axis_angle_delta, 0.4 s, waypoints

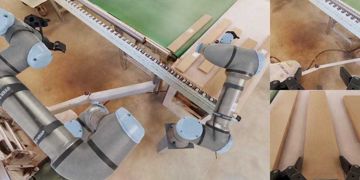R 746 -835 15, 45 -45 -77, -71 -71 0, 87. L 367 368 423, 46 1 -89, 2 -100 0, 88. Camera -166 -24 962, 48 -1 -88, -4 -100 -1

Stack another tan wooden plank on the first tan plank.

right position: -2.4 -2.1 3.8; rotation: -0.53 -0.79 -0.30 0.1; gripper: 8.8
